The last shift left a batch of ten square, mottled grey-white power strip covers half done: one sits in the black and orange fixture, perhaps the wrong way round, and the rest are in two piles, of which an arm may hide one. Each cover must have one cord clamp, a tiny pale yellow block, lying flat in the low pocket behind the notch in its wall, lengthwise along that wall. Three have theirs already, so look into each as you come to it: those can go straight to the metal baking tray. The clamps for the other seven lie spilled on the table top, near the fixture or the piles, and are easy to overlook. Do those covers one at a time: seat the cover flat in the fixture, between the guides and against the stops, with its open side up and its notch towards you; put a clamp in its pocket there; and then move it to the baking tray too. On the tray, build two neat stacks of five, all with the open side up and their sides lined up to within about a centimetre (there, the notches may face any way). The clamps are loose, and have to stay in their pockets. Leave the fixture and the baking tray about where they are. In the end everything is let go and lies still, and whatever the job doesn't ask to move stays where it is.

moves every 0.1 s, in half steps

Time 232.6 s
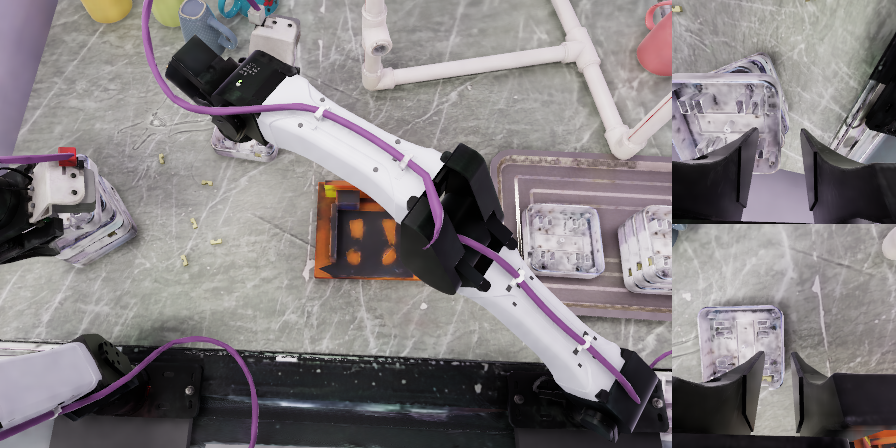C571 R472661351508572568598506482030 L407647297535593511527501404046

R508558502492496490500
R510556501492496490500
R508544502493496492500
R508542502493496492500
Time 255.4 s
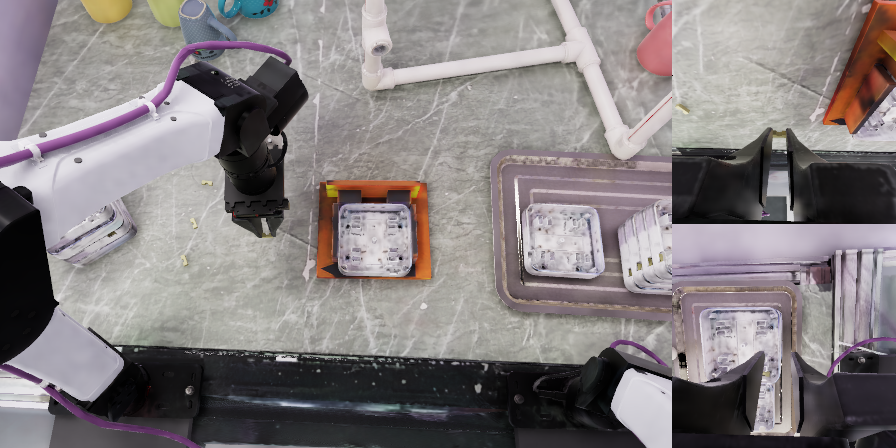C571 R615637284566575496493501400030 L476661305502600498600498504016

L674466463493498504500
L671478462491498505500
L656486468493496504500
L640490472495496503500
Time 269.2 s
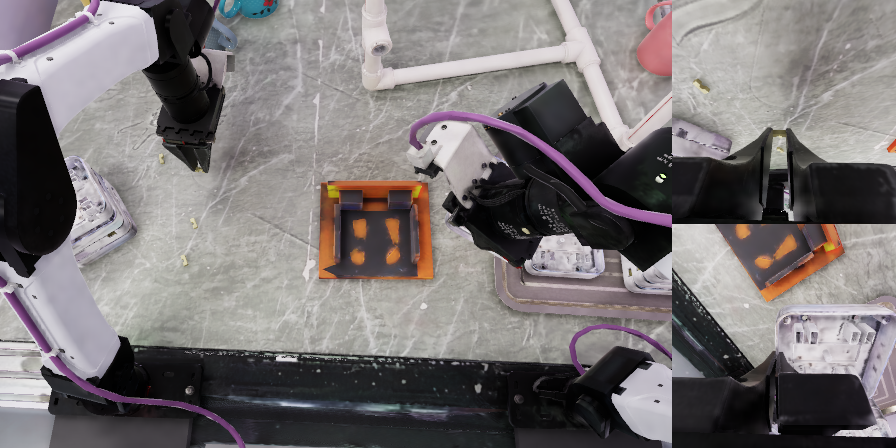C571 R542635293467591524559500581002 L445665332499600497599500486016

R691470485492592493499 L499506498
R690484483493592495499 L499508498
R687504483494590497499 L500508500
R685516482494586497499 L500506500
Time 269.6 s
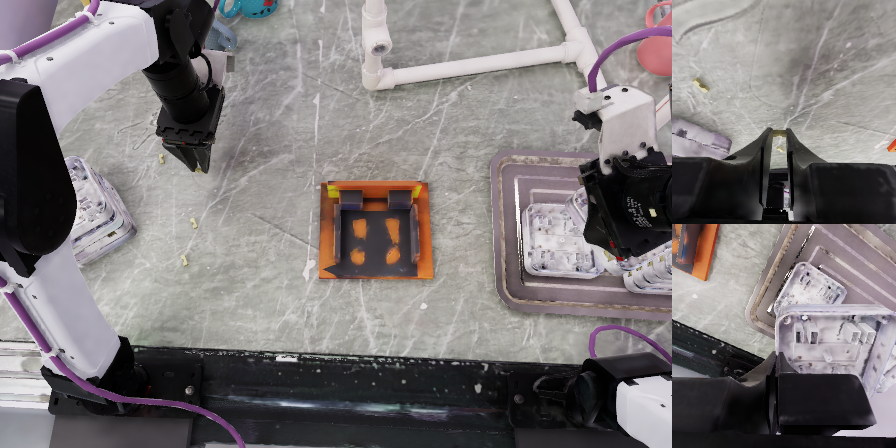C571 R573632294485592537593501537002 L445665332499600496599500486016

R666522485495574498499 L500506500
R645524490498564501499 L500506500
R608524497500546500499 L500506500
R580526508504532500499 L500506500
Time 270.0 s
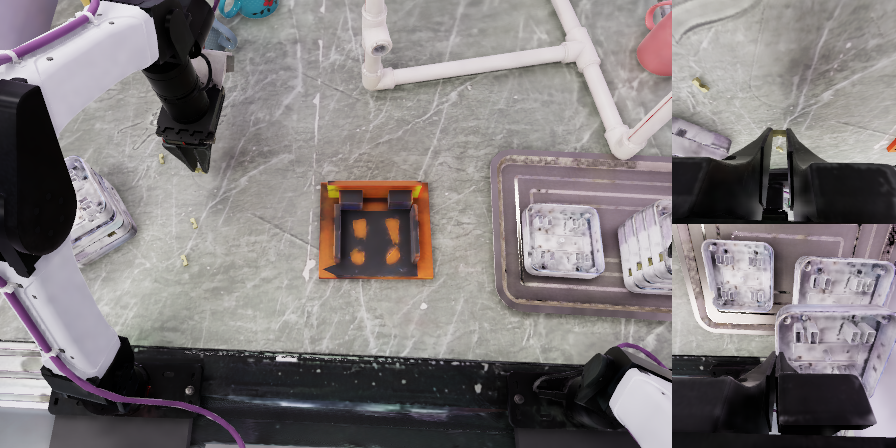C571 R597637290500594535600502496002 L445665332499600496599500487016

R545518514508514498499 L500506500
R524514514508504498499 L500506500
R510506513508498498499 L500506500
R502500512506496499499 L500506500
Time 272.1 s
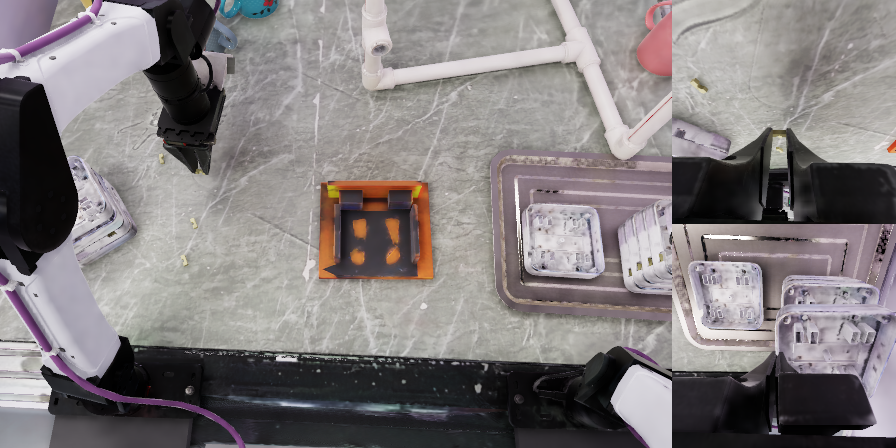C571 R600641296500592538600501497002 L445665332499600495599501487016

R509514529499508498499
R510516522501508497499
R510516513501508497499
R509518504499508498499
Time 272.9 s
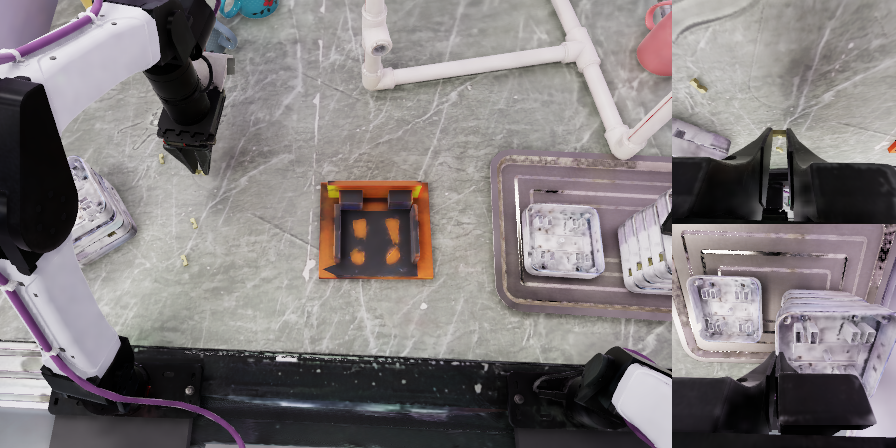C571 R601644300501592540600501497002 L445665332499600495599501487016

R507508496496508500499
R506508494496508500499
R506508494496508500499
R506506494495508498499
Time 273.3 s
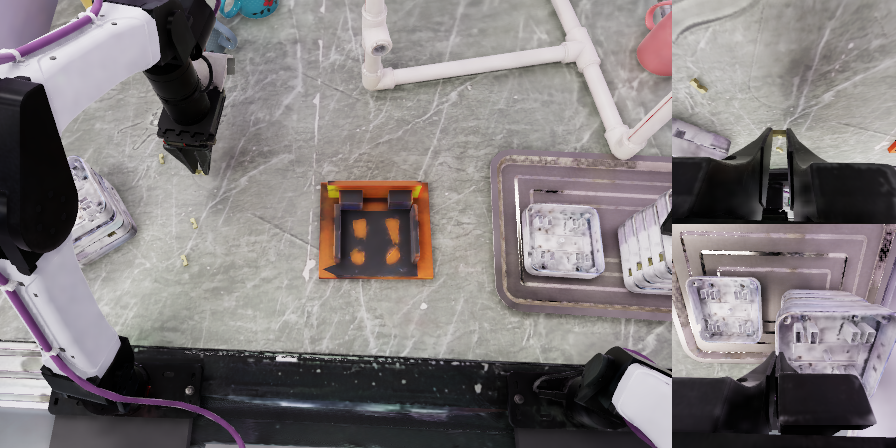C571 R601644300501592540600501495002 L445665332499600495599501487016

R504506495497506499499
R503504498
hold
hold
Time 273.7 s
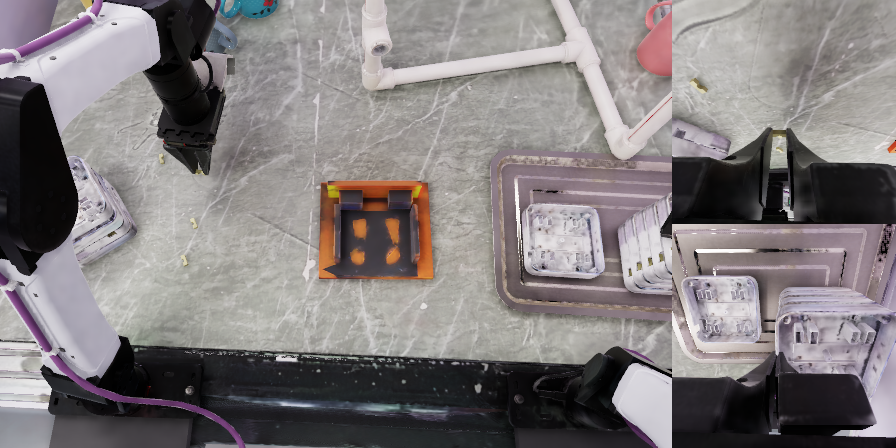C571 R601645300502592538600501493002 L445665332499600495599501487016

hold
hold
R500498500500500500533
R500498500500498500533
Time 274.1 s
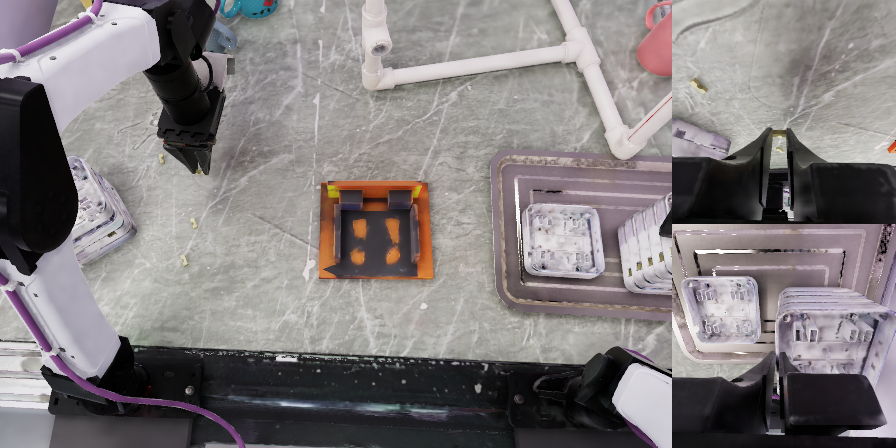C571 R601645300502592538600500493020 L445665332499600495599501487016

R500498500500498500527
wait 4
R500494500
R500488500
R499474498
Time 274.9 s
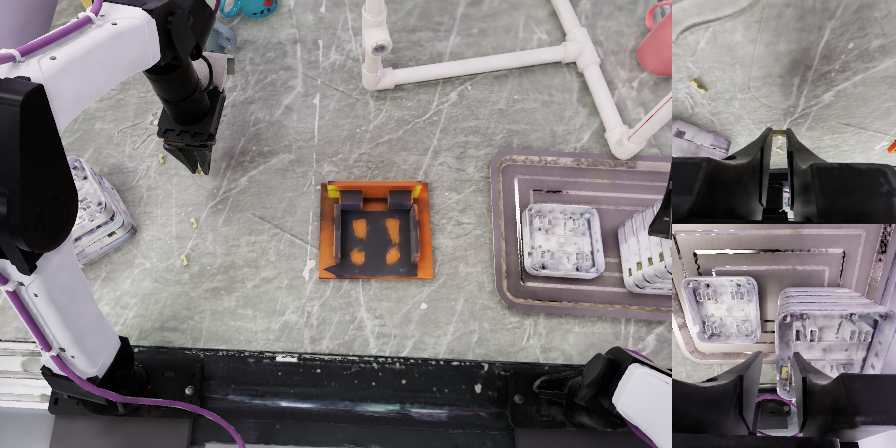C571 R601645300502592538600501493034 L445665332499600495599501487016

R497460499
R494442501
R488430502
R460438502
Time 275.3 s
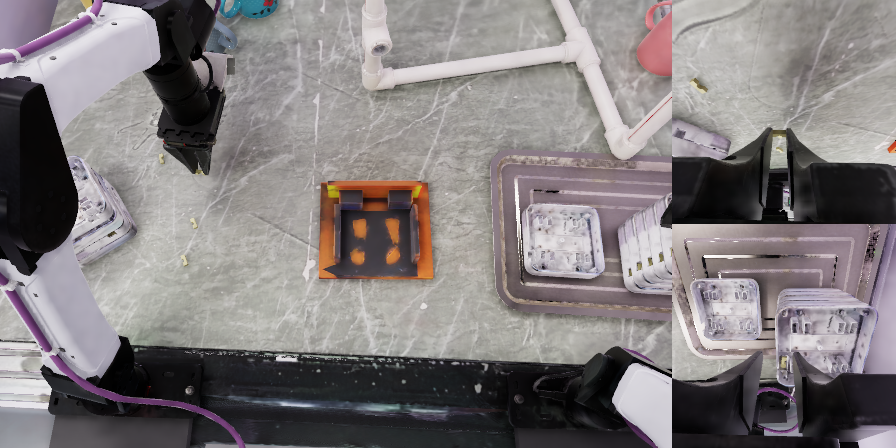C571 R601637301503592540600500493034 L445665332499600495599501487016

R429446503
R393482505495502503500
R377506505496508505500
R382550506499514503500
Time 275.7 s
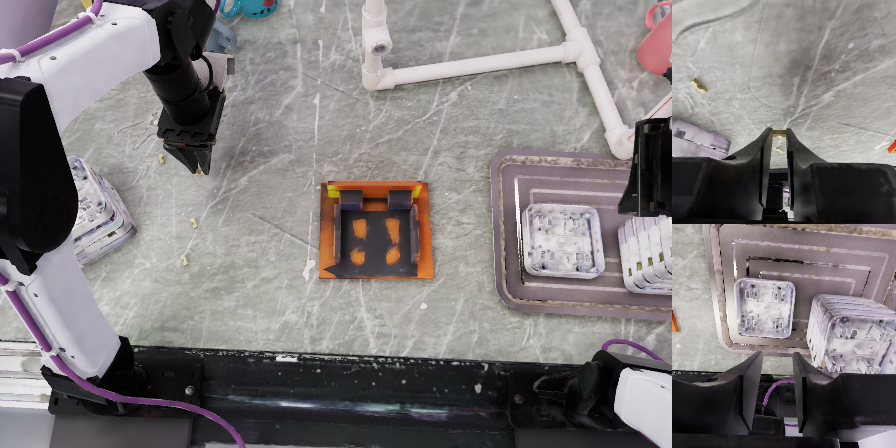C571 R584635304498592538600501502034 L445665332499600495599501487016

R393592505499518503500
R420622508500522500500
R435624523506522499500
R457604533512520500500
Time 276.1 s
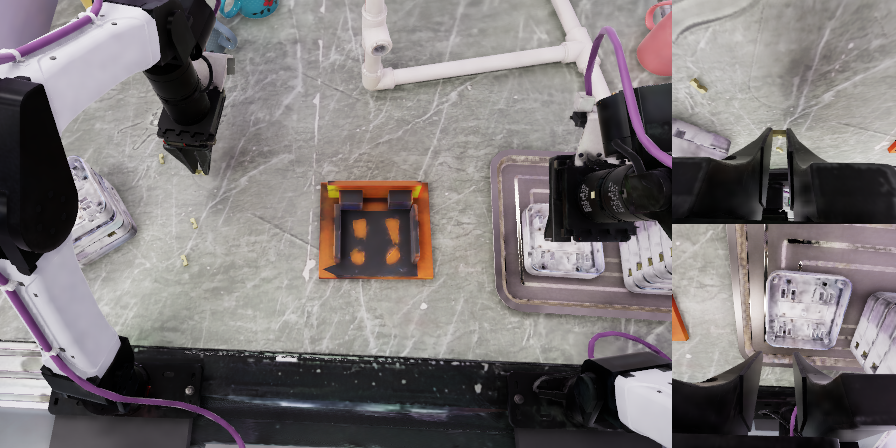C571 R570654301499595532600501500034 L445665332499600495599501487016

R468584536513518499500
R484554537516514500500
R491538533514510501500
R497534523512508500500
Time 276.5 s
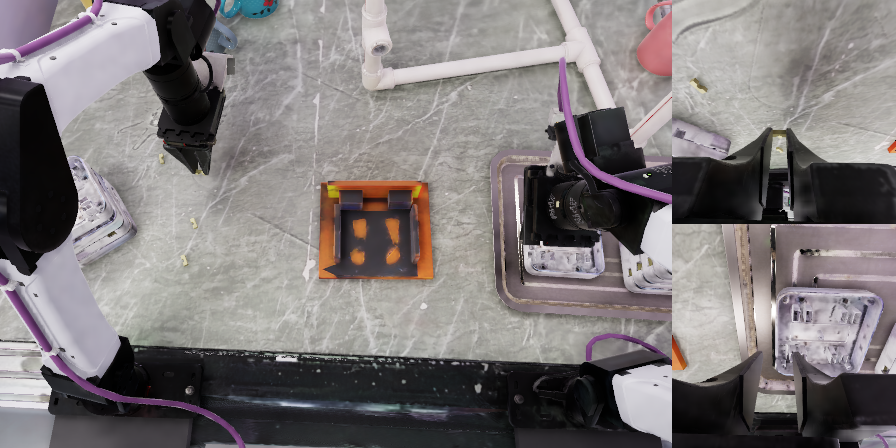C571 R567664304500594535600502496034 L445665332499600495599501487016

R499534514508506498500
R500534509505506497500
R501532506503504498500
R501526506503504498500
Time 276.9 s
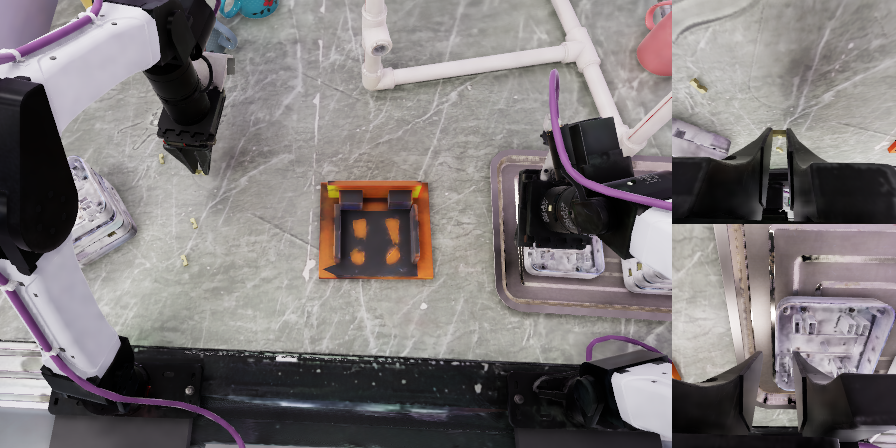C571 R567668305500593537600502495034 L445665332499600495599501487016

R500520504
R502512503
R501508502
R502506499
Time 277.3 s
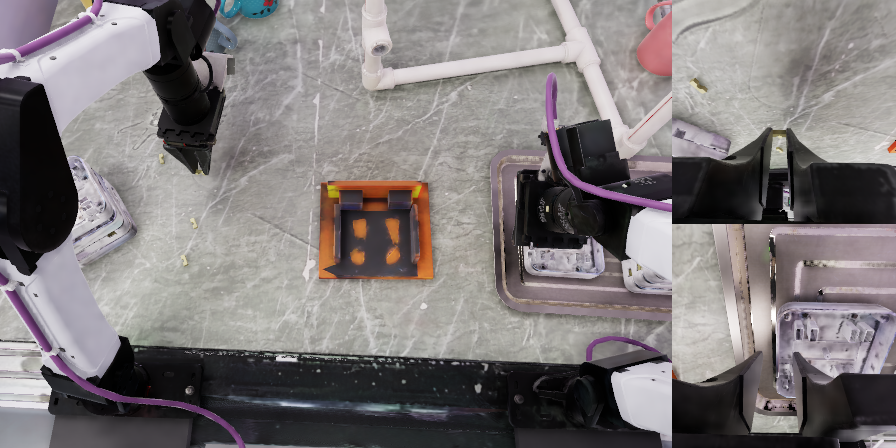C571 R566670306500593538600502495034 L445665332499600495599501487016

R503508496
R503508496
R503506496
R502504499
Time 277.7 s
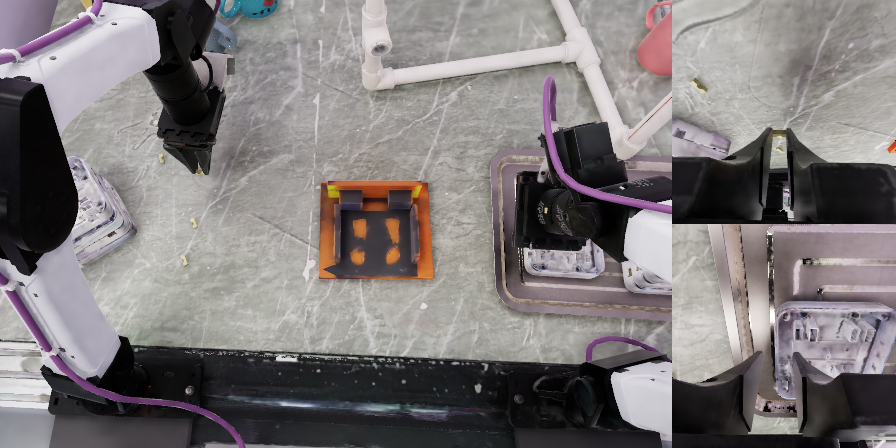C571 R567670305501593538600501494034 L445665332499600495599501487016

hold
hold
hold
hold
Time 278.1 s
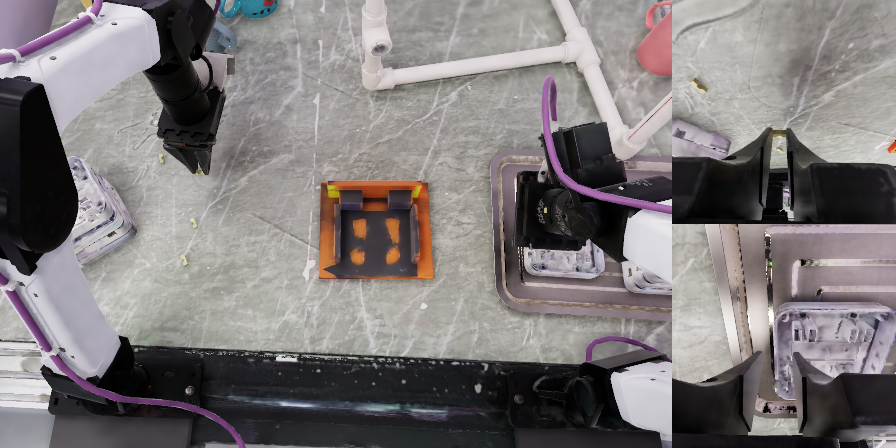C571 R567670305502593538600501493034 L445665332499600495599501487016

R499500498500500500466
R501500497500500500466
R501500497500500500479
hold
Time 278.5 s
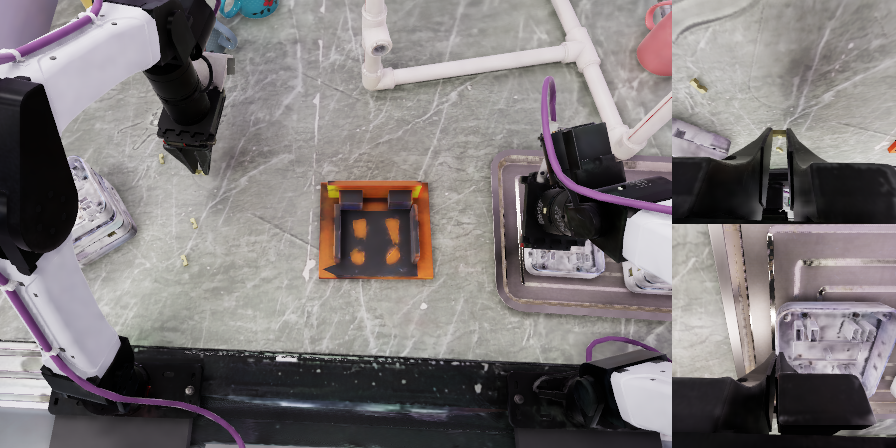C571 R567670305502593538600501493002 L445665332499600495599501487016

R502498499
R502496499
R502488499
R502480499
R501466497
R498450497500496500499
R480434497503484501499
R460422502505472502499
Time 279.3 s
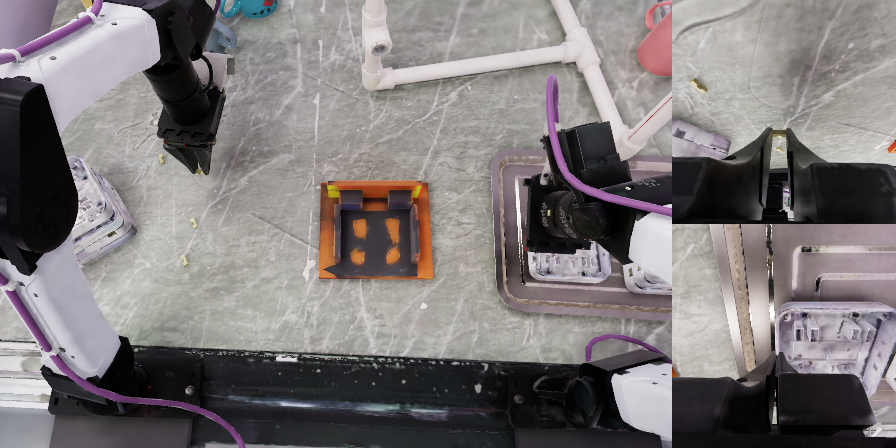C571 R566667303501593536600500495002 L445665332499600495599501487016

R426420495508448502499
R406424484507430501499
R386430472505412502499
R377432468505404502499
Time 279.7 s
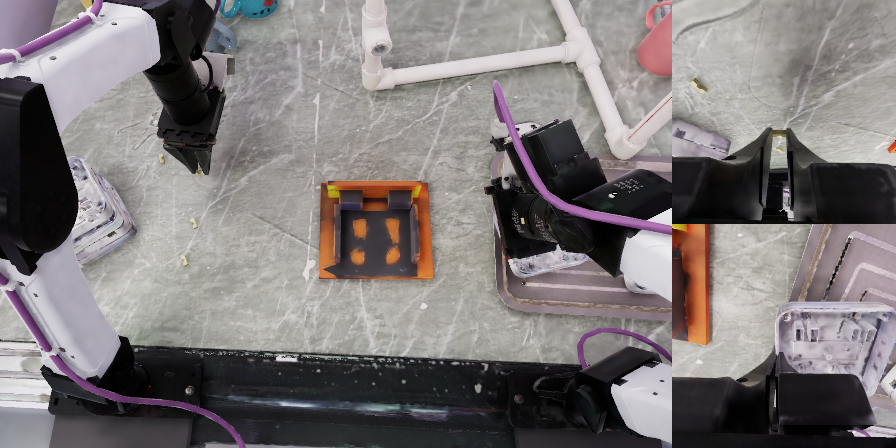C571 R552659300490592537596499529002 L445665332499600495599501487016

R370436467506400503499
R370440467507398505499
R367454467506396506499
R367464467503396505499
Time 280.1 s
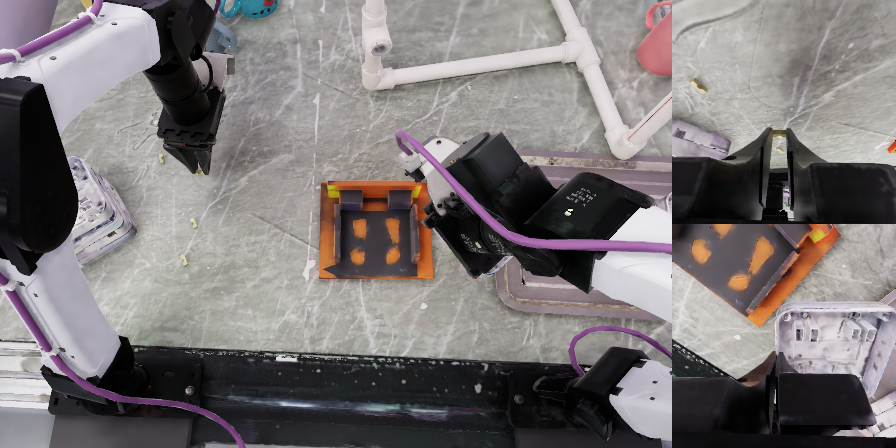C571 R534654294473591530571498571002 L445665332499600495599501487016

R364472466504394507499
R360472466506392510499
R369474470505400513499
R375476478504410516499
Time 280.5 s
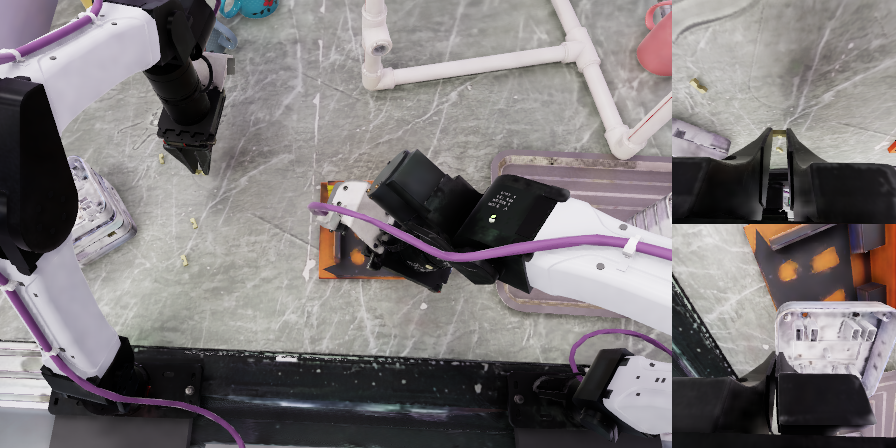C571 R517654288464592512530499596002 L445665332499600495599501487016

R399484488505430518499
R420490492505446518499
R443494497504464516499
R455496502503476517499
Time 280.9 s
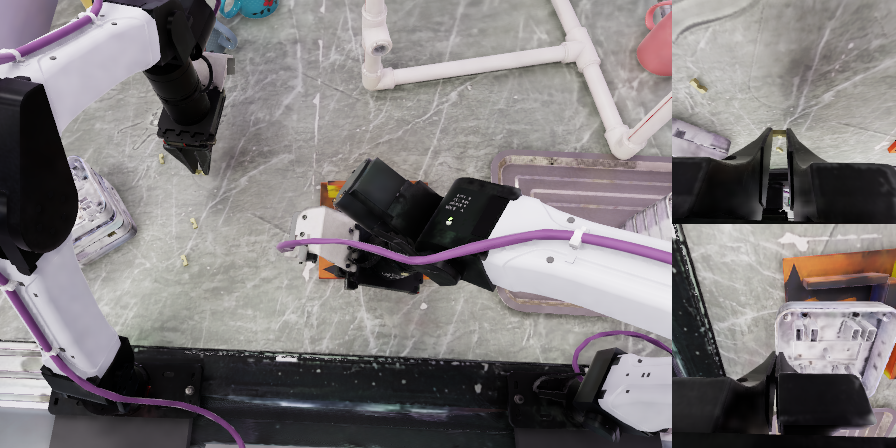C571 R510657286461592504508499600002 L445665332499600495599501487016

R463496503502484515499
R469496501501488513499
R475496500500490512499
R479496496498490508499
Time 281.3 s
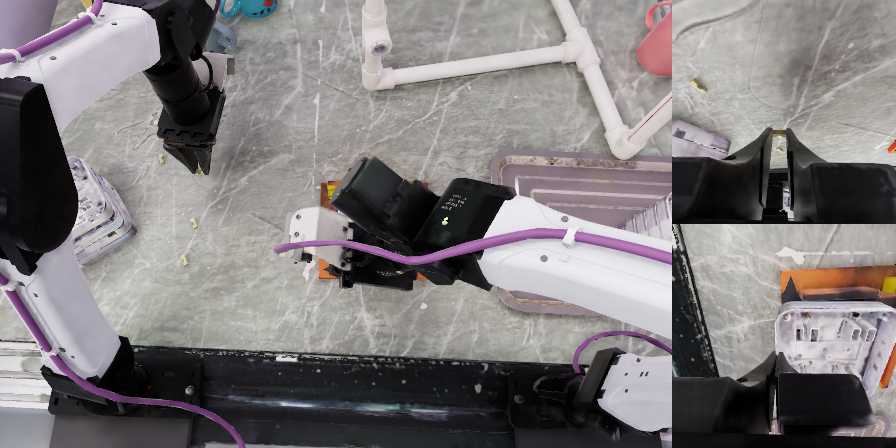C571 R508657287458590505505497600002 L445665332499600495599501487016

R483496494498490508499
R484496493497490506499
R484496493497492506499
R485496494497492506499
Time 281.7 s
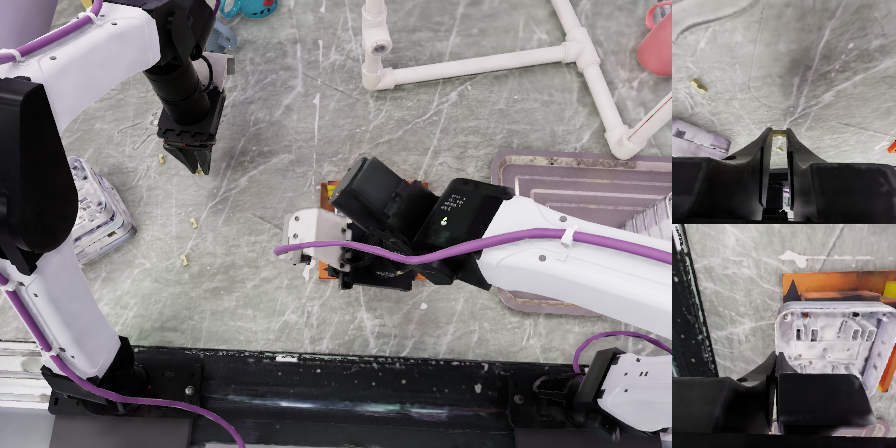C571 R507657287456590503503498600002 L445665332499600495599501487016

R489496497498494505499
R490494499
R494494501
R497496502
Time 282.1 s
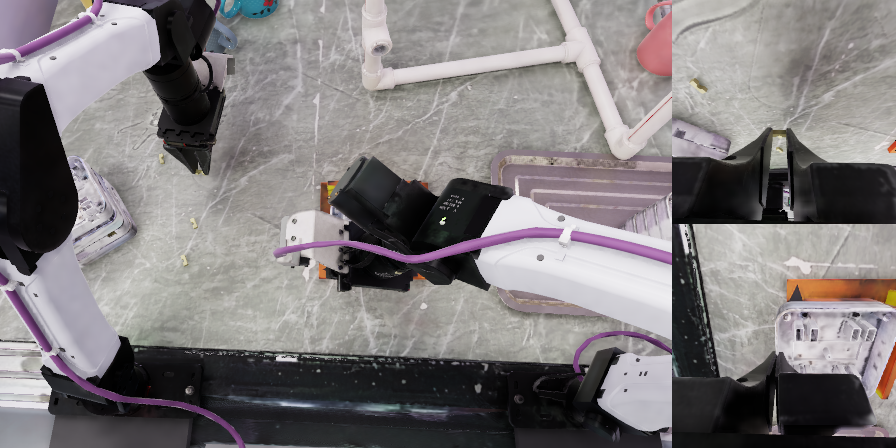C571 R506657286455589501501499600002 L445665332499600495599501487016

R499496503
R499496503
R499496503
R499496503
R499496503
R499496503
R499496503
R499496503
R499496503
R499498503
R499500503
R503506505500502500499
R504512507
R507518508501504497499
R510526506
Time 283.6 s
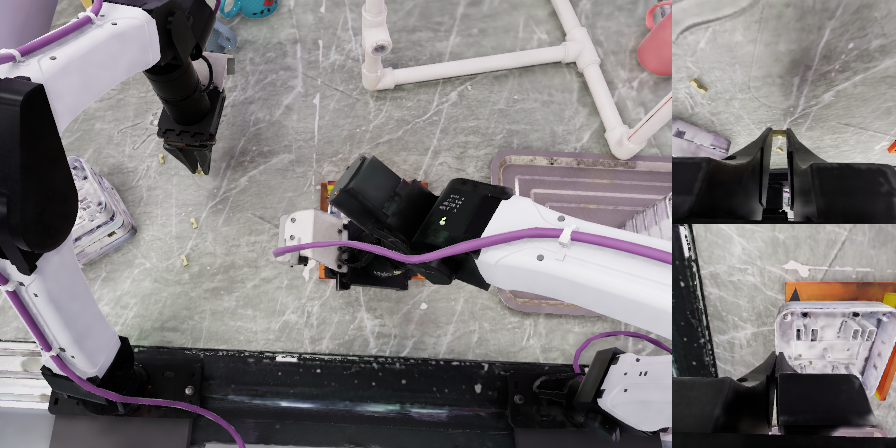C571 R505657287454589502501498600002 L445665332499600495599501487016

R515532503
R522538502499502494499
R530538500498502492499
R532534500497502490499
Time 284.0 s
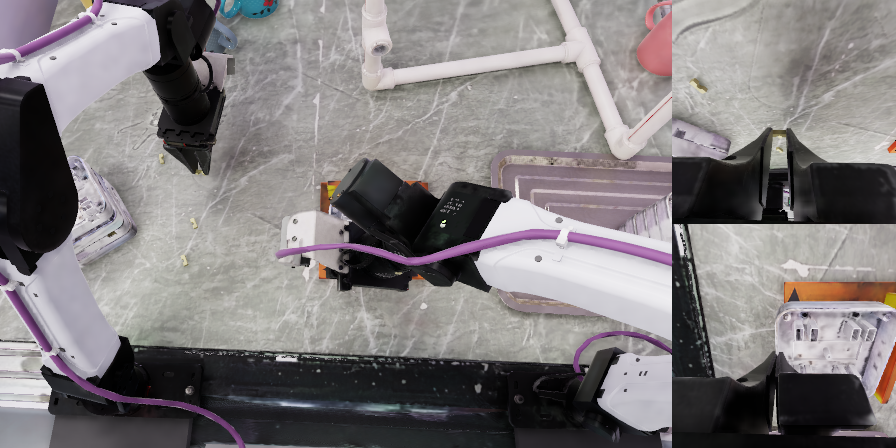C571 R506659287454589502501498600002 L445665332499600495599501487016

R531526501498502492499
R530522500498502492499
R530522497498502492499
R528520496498502492499
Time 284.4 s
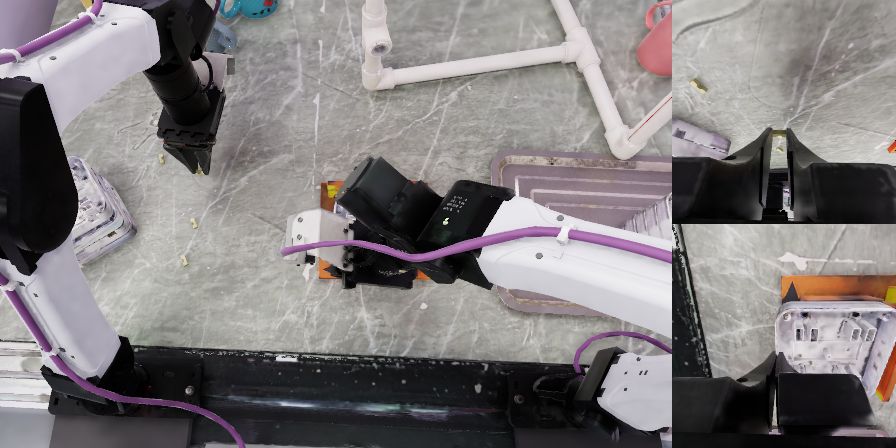C571 R507659288454589503501498600002 L445665332499600495599501487016

R525518495499502494499
R522516495499502494499
R523516496499502494499
R521514497
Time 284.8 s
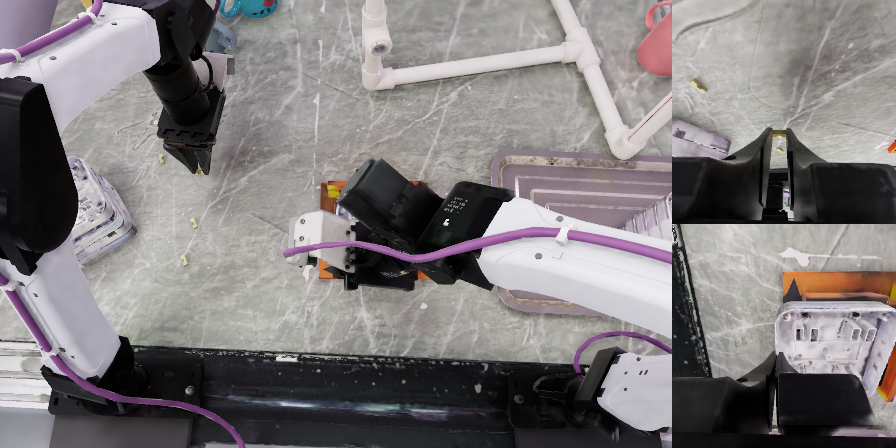C571 R508661287455590502502499600002 L445665332499600495599501487016

R519510496
R512504500
R505500502
R505500502
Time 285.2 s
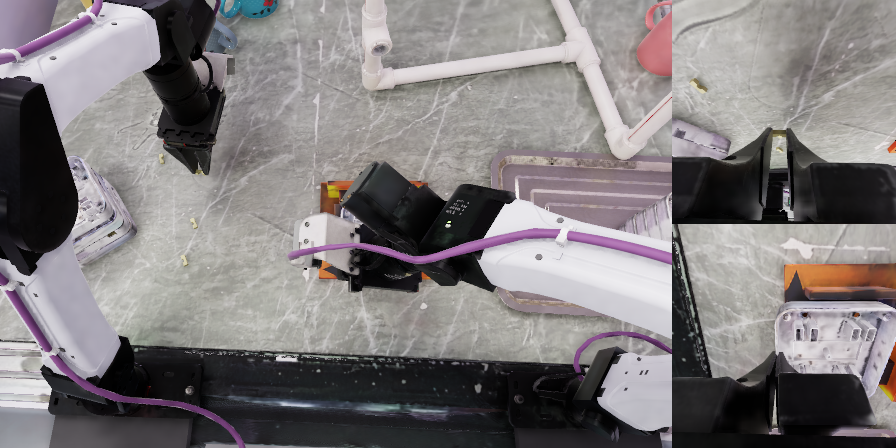C571 R509662287456590502502499600002 L445665332499600495599501487016

R504498500
R504498500
hold
hold
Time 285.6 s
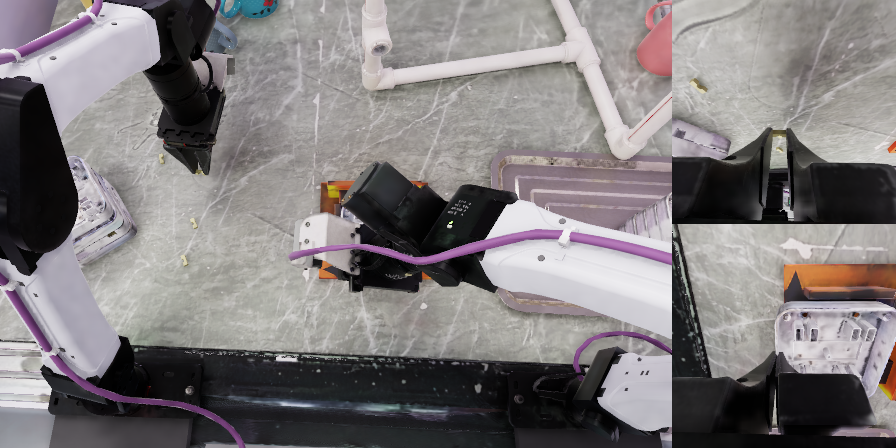C571 R510661287456590502502498600002 L445665332499600495599501487016

hold
R503502498
R503502498
R503502498
R503504498
R503506498
R503512496498500497499
R501518497
R501526497
R499534498499500494499
R497538504499500494499
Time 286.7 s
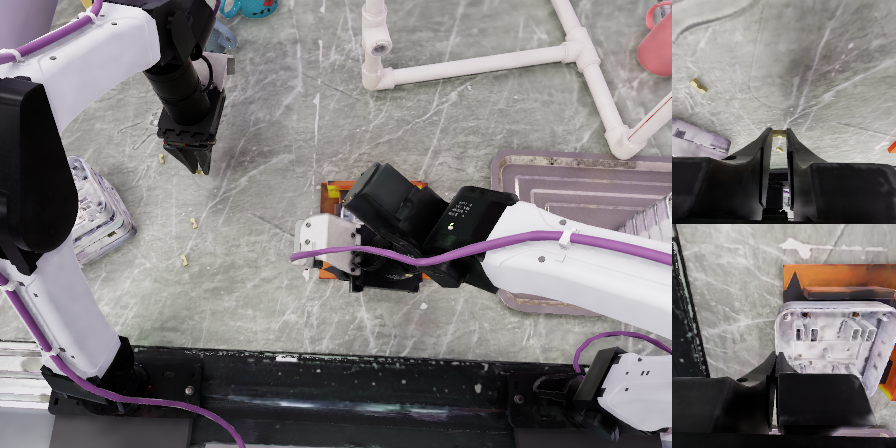C571 R510662287456590503501498600002 L445665332499600495599501487016

R496542509498502492499
R493538513496502493499
R490532515
R490522515
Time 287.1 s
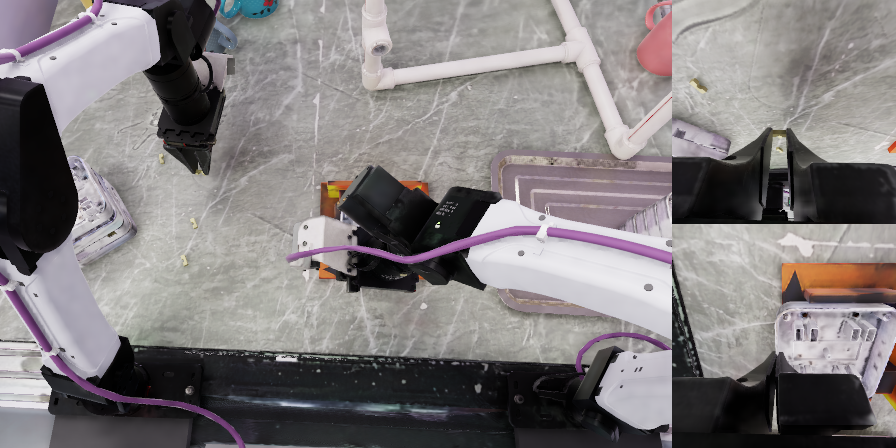C571 R509666288458591502501499600002 L445665332499600495599501487016

R488516516
R488510516
R488508516
R487506514
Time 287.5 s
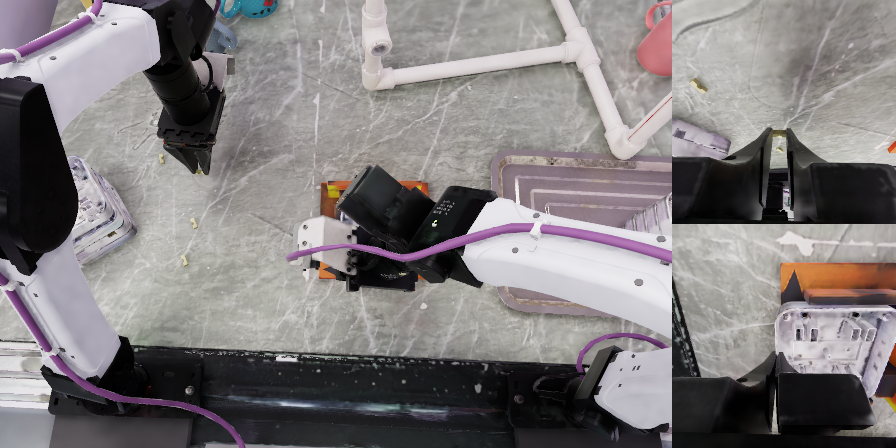C571 R509667288459591501501499600002 L445665332499600495599501487016

R487506514
R487506514
R488502511
R489498509
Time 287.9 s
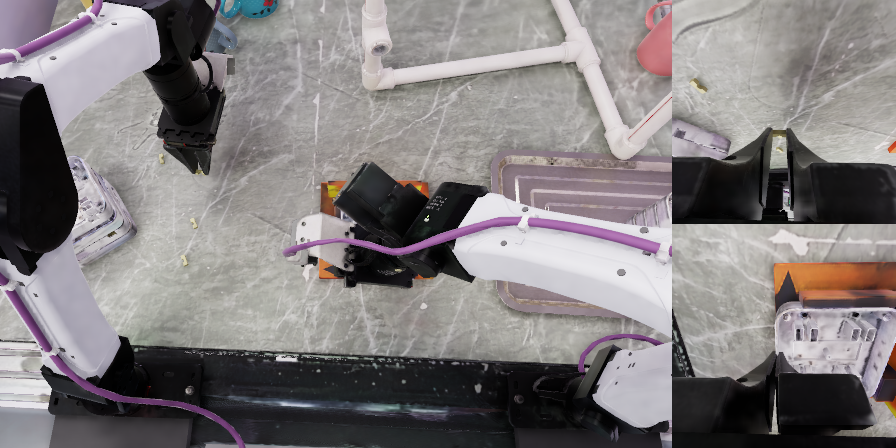C571 R509668289461592501502500600002 L445665332499600495599501487016

R491494505
R490492503
R490494503
R490494503
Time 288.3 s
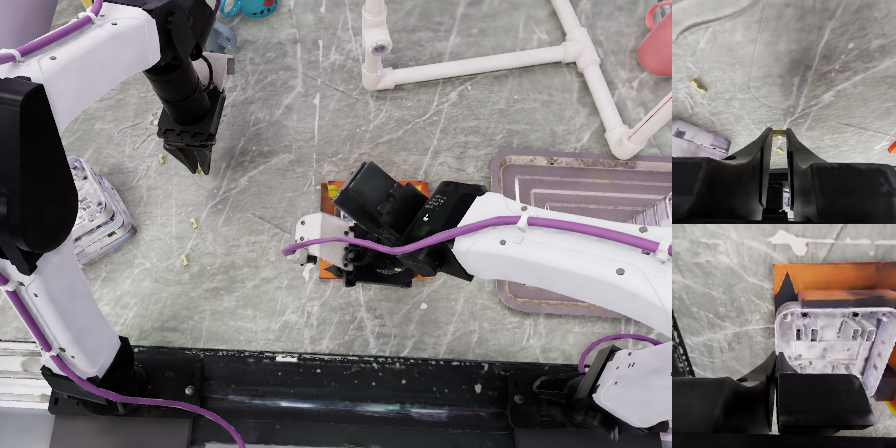C571 R509668289461592501503500600002 L445665332499600495599501487016

R493494504
R493494504
R493494504
R493494504
R493496504
R493496504
R493496504
R493496504
R493496504
R495496503
R495498503
R495498503
R495498503
R497498504
R497498504
R497498504
R497498502
R497498502
R497498502
R497498502
R497498502504498503529
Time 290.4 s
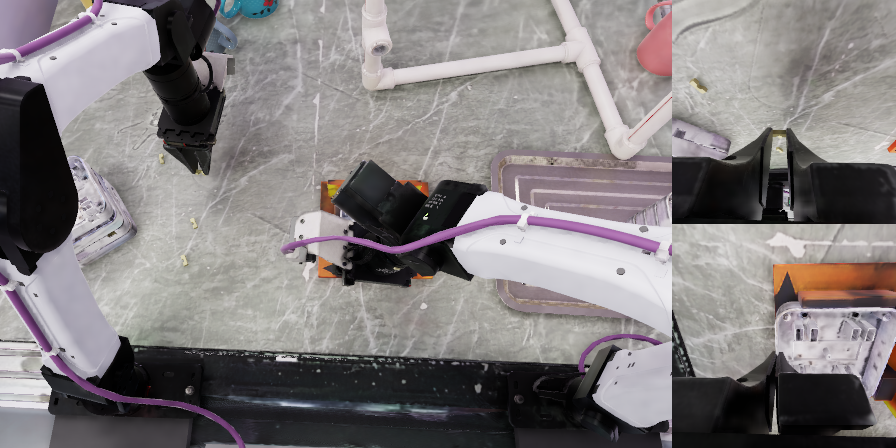C571 R509668290460592502503499600004 L445665332499600495599501487016

R497498502504498503529
R498500501501500502524
R516506489494500494500
R524508482492500490500
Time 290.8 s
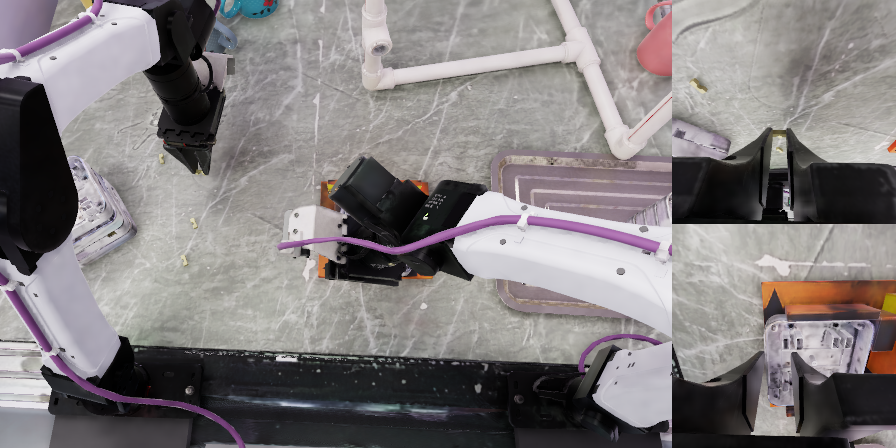C571 R505667293455589506503495600030 L445665332499600495599501487016

R523508480491500489500
R523508480492500490500
R521504484492500490500
R515496489494500494500
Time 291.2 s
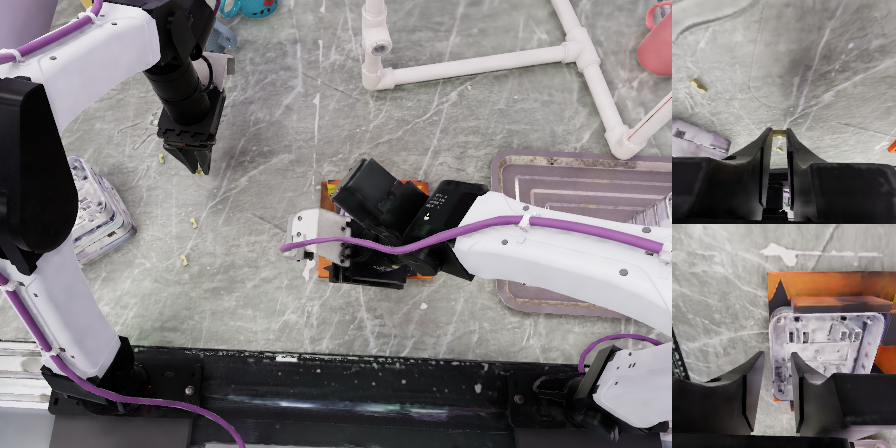C571 R508667291458591504502497600030 L445665332499600495599501487016

R510480492
R503466496
R499446498
R502436499498502501500
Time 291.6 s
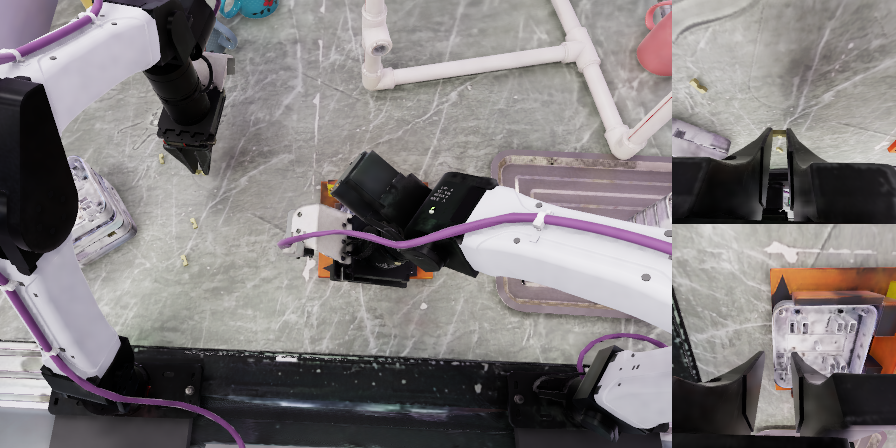C571 R508661291459591504502497600030 L445665332499600495599501487016

R527440503497510499500 L512496493
R552448507496520497500 L527492487
R599466521495538496500 L560482471500498500500
R630480533494552497500 L588472456500494500500
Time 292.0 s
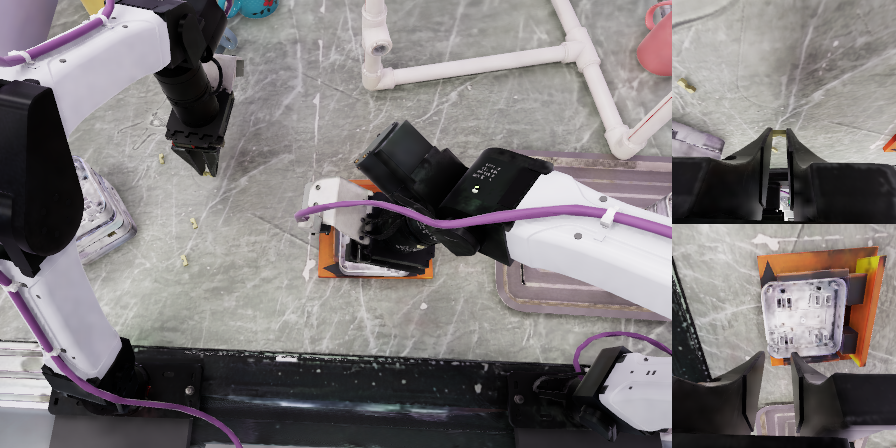C571 R515651295456589510512495599030 L450665330499600495599501485016

R664502539493566495500 L619458438500490500500
R685522536488574491500 L636446424500486500500
R690532536486576492500 L646444416499482498500
R687530535485576494500 L650446421501478497500
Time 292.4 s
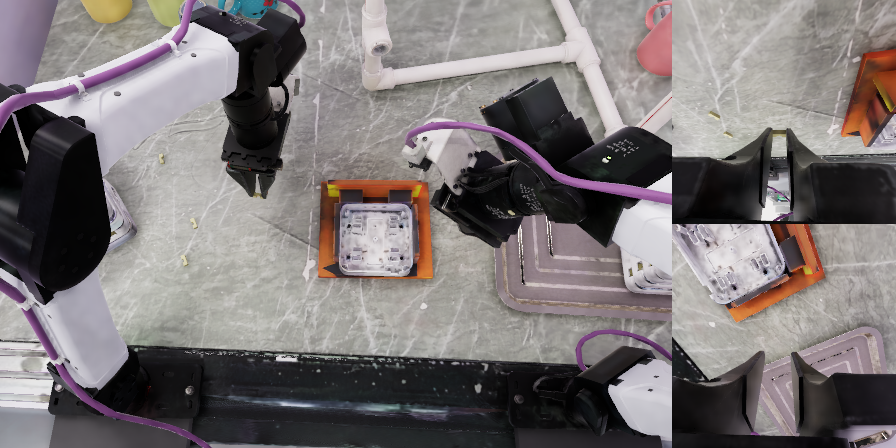C571 R543648305463589527550495586030 L472661319498600495599501484016

R668530530486568496500 L652454424503474496500
R645528522487558498500 L655464425501472497500
R602530510487538498500 L652482424499472498500
R569530500488524500500 L651500425497474502500
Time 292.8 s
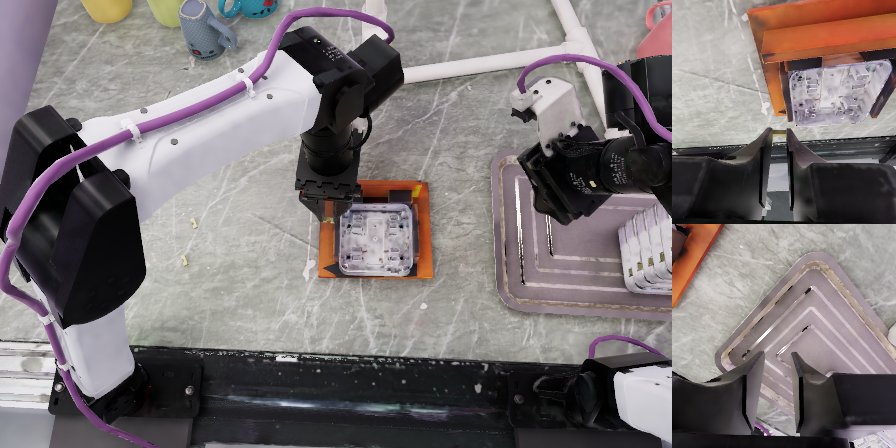C571 R566648312475589537577495564030 L498655307502600498599498489016

R530528492488510500500 L627518432493474504500
R509528488489502501500 L609524441494476506500
R497528486488498502500 L572528460496478505500
R495528487488498502500 L549530477497482504500
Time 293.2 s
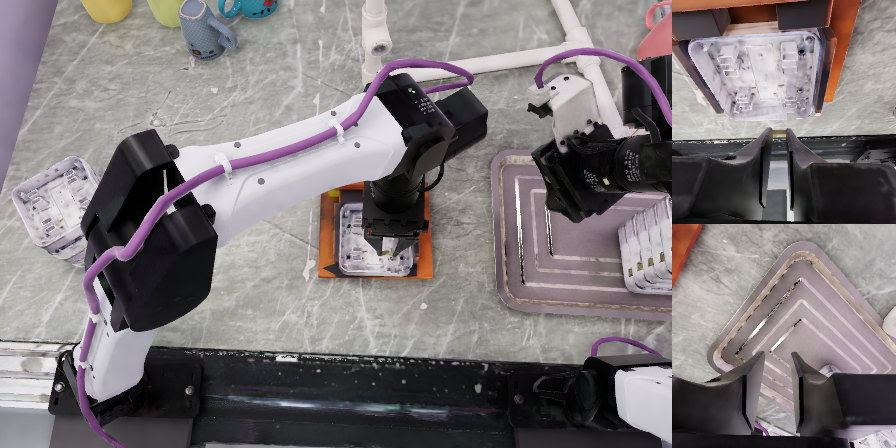C571 R569648312477590538579495561030 L515659297501600496600499494016

R495528487488498502500 L521532493497486504500
R495528487488498502500 L514532501498490501500
R495526487489498501500 L511528503500492500500
R496520489492498502500 L509524504
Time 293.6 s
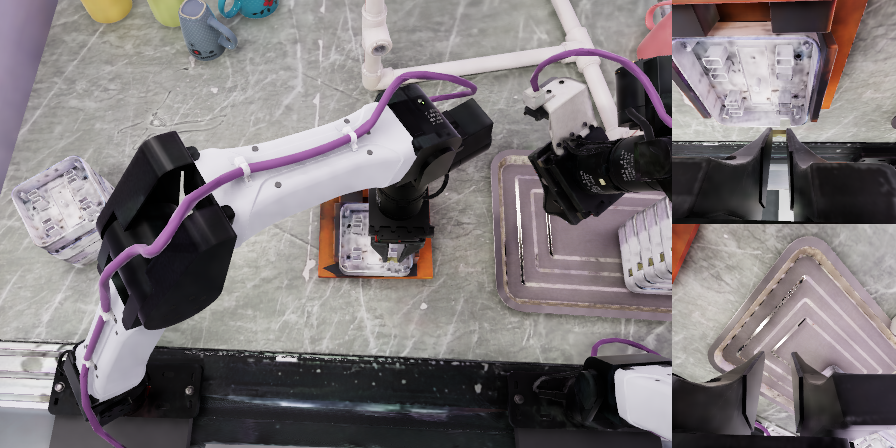C571 R569651311476591534579497562030 L516663297500600495600500498016

R497512490 L504522500
R497506495 L500520500
L500518500
L500516500
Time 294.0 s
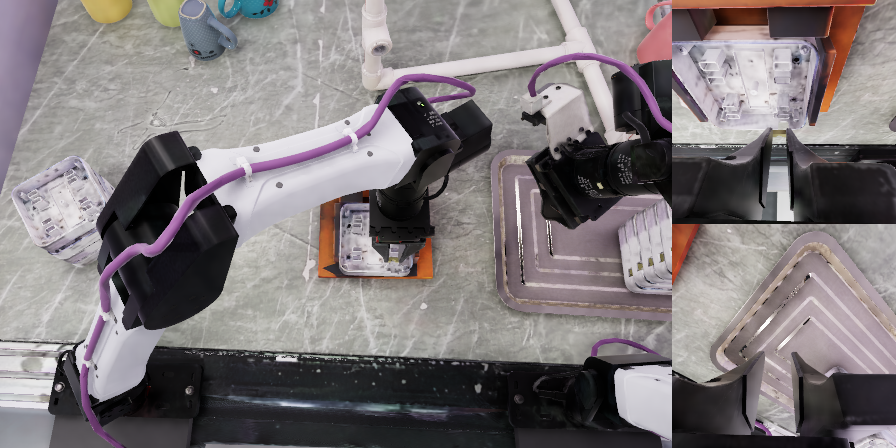C571 R569652310476591533578499562030 L517663297500600495600499499016

L500514500
L499514498
L500512500
L500508500
